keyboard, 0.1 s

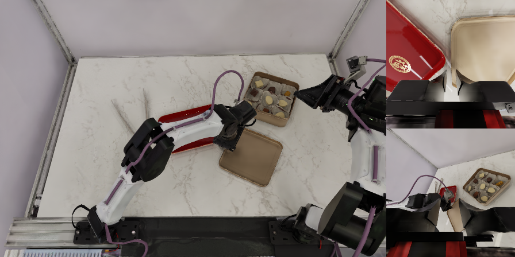R 303 678 507, -62 18 76, 67 63 40, 50. L 91 931 463, 14 94 30, 88 2 -47, 24. Camera 955, -2 86 50, 100 3 0

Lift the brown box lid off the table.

R> x1 L> r1 x3
